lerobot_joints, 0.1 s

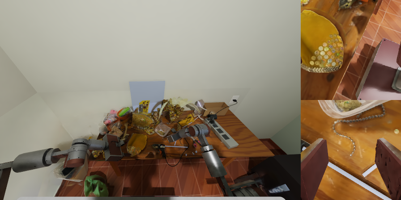R joints 121 -88 -103 -81 16 81 -15, 551 -178 118, 45 23 -86, 48 -88 1, 40. L joints -112 -52 166 -124 -19 51 -18, 408 160 193, 29 -60 -75, -90 -44 1, 84. Torso joints 217. Base. Camera 58 1 876, 80 0 -61, 0 -100 0
{"right_j1.pos": 120.6, "right_j2.pos": -88.2, "right_j3.pos": -102.6, "right_j4.pos": -80.8, "right_j5.pos": 15.7, "right_j6.pos": 80.9, "right_j7.pos": -14.9, "right_grip.pos": 48, "left_j1.pos": -112.2, "left_j2.pos": -51.7, "left_j3.pos": 165.9, "left_j4.pos": -123.9, "left_j5.pos": -18.9, "left_j6.pos": 50.6, "left_j7.pos": -18.3, "left_grip.pos": 100, "t1.pos": 216.8, "forward.pos": 0.0, "left.pos": 0.0, "turn_left.pos": 0.0}

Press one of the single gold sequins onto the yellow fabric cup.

{"right_j1.pos": 120.6, "right_j2.pos": -88.2, "right_j3.pos": -102.6, "right_j4.pos": -80.8, "right_j5.pos": 15.7, "right_j6.pos": 80.9, "right_j7.pos": -14.9, "right_grip.pos": 47, "left_j1.pos": -112.2, "left_j2.pos": -51.7, "left_j3.pos": 165.9, "left_j4.pos": -123.9, "left_j5.pos": -18.9, "left_j6.pos": 50.6, "left_j7.pos": -18.3, "left_grip.pos": 100, "t1.pos": 216.8, "forward.pos": 9.7, "left.pos": 2.2, "turn_left.pos": 0.0}
